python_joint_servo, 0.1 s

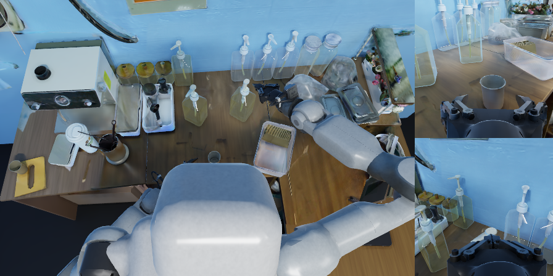R joints 41 24 -92 99 91 -8 0, 651 -194 299, 72 48 -50, 56 -83 0, 0. L joints 75 -57 1 -106 -13 9 8, 386 7 71, 66 -65 -38, -70 -71 0, 89. Camera -15 -36 1276, 40 2 -91, 1 -100 -2
right.servo_j([0.708, 0.423, -1.605, 1.728, 1.596, -0.145, -0.004])
right.gripper.move(0.000)
left.servo_j([1.315, -0.991, 0.016, -1.854, -0.222, 0.158, 0.140])
left.gripper.move(0.089)

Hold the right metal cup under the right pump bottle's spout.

left.servo_j([1.289, -1.016, 0.030, -1.830, -0.213, 0.166, 0.141])
